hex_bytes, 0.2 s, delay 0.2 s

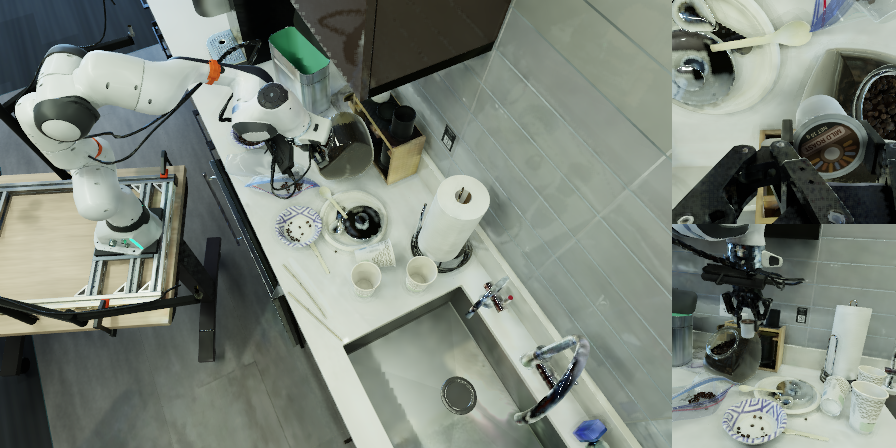R -48 1076 780, 29 94 19, -45 -5 89, 50. Camera 1307, 0 89 46, 100 0 0

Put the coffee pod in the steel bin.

76A9548087F17D97C2E48
